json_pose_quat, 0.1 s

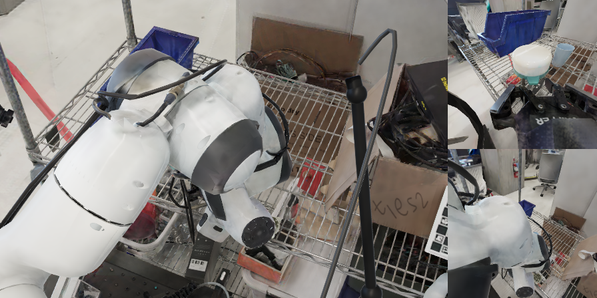R 613 64 18, 58 66 -47, 75 -66 -1, 57. Camera -176 -396 1079, 61 32 -73, 45 -89 -1
{"arm": {"position": [0.613, 0.064, 0.018], "rotation": [0.214, -0.783, -0.350, -0.468], "gripper": 0.057}}

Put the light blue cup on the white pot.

{"arm": {"position": [0.611, 0.062, 0.022], "gripper": 0.058}}
